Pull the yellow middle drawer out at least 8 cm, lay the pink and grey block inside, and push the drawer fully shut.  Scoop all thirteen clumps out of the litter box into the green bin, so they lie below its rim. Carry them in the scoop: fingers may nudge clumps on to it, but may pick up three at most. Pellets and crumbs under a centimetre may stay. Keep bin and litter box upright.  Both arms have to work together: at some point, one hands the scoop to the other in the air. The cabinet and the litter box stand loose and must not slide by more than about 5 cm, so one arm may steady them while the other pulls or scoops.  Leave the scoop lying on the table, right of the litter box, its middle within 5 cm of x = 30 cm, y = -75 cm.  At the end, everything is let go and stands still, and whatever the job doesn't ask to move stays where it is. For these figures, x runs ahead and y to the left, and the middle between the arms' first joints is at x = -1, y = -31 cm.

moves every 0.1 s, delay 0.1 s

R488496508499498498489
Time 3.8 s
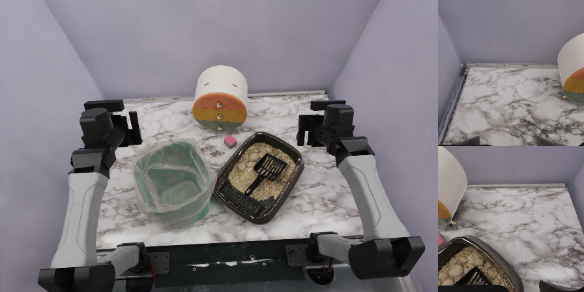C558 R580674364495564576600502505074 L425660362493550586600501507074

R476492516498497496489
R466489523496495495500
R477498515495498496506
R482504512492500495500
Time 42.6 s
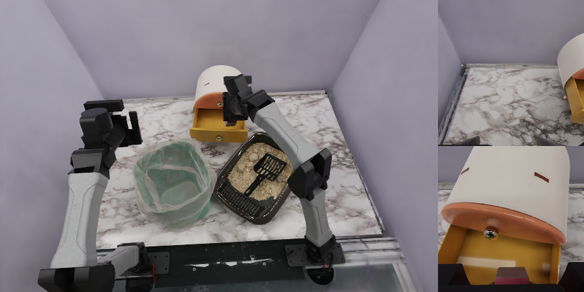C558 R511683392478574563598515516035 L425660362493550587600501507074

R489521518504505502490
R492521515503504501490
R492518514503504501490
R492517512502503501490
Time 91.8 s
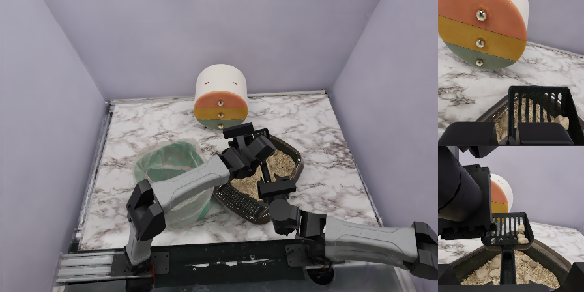C558 R543686331489514598598486513045 L524689359503557582597477512000

R499505501499498498500
R500506501499498497500
R500505500500498498500
R500504500
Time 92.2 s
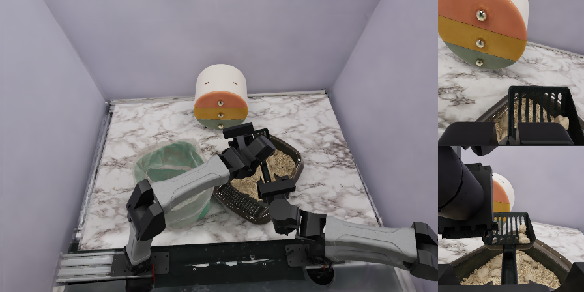C558 R543686331488515598598485514045 L524689359503557582597477512000

hold
hold
R500497500
R500498500
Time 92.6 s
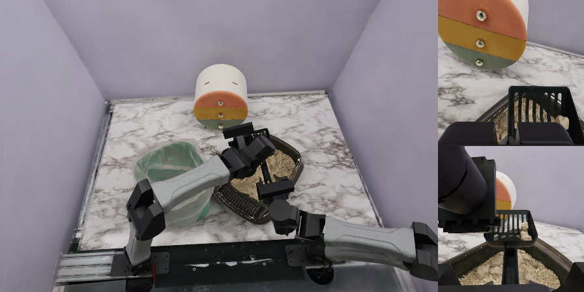C558 R543688331487515598597483516045 L524689359503557582597477512000

hold
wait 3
R501503500498501500500
R501506499497502500500
R501506499497502500500
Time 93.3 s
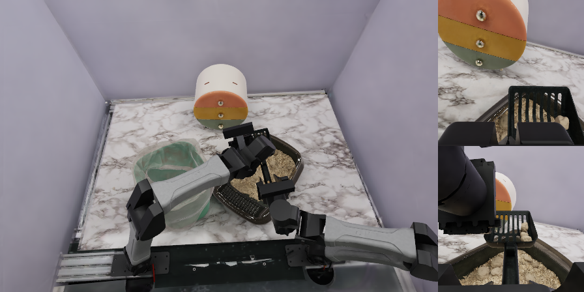C558 R543687331487515598598484515045 L524689359503557582597477512000

R500504500497502499500
hold
hold
R500496500500501501460
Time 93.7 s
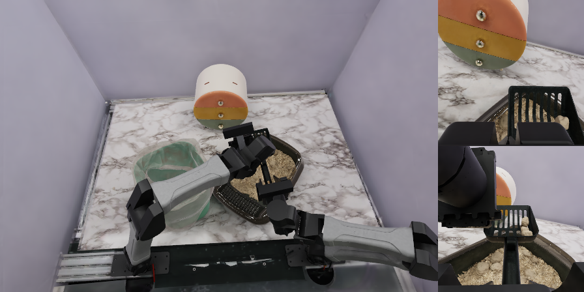C558 R543690331488517598597483515045 L524689359503557582597477512000

R500495500500501501460
R500495501500501501470
R500496500500501501481
R499497500500501501481
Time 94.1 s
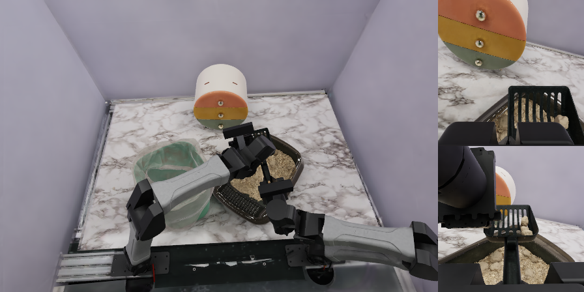C558 R543689331488518598597483515020 L524689359503557582597477512000

R499498500501501501481
R499498500
hold
R500498501 L499500500500500501530
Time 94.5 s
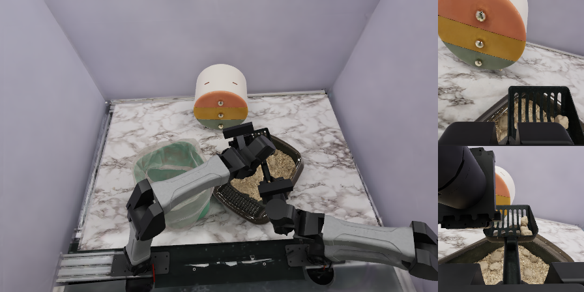C558 R543689331489518598597483514020 L524688359503556583596477512000

L499500500500500501530
L499500500500500501524
L498501500
L498501500
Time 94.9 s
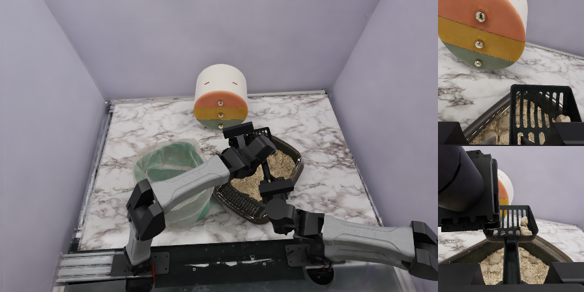C558 R543688331490517598598484513020 L524688359503556583596476512031

L498501500
R500502499 L498501499
R500502499 L498501499
R500502499 L496488494
R500502499 L494475489
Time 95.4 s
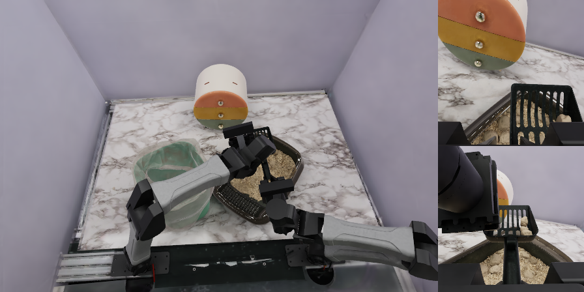C558 R543688331490517598598485513020 L524688359503556583596477512030

R500502499 L486463488501501503500
R500502500 L480456487502502505500
R501502500 L478464488502502506500
R501502500 L471465491503504509500
